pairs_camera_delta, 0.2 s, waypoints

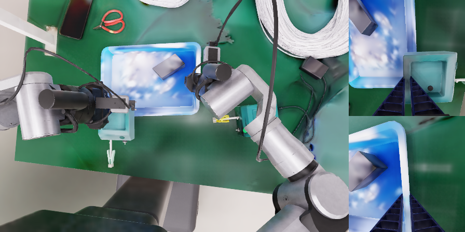R 79 -111 821, -17 -27 95, 98 6 19, 14. L -179 -28 741, 33 -2 94, -1 100 2, 11. Camera 868, -7 3 -100

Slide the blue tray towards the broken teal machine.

R: position x=+52 y=-19 z=-7 rotation rx=+0.9 ry=-0.6 rz=-0.5 grip=-14 | L: position x=+45 y=+12 z=-2 rotation rx=+1.1 ry=-0.3 rz=+10.5 grip=-11
